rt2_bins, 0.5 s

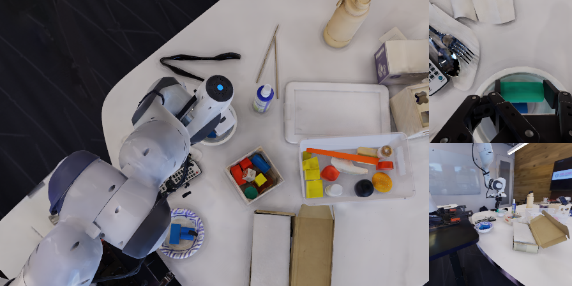R 576 205 74, -15 15 -98, 70 71 0, 60. Camera 404 -88 1428, 12 14 -98, 76 -64 0

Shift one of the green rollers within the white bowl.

0 128 128 128 128 128 128 196
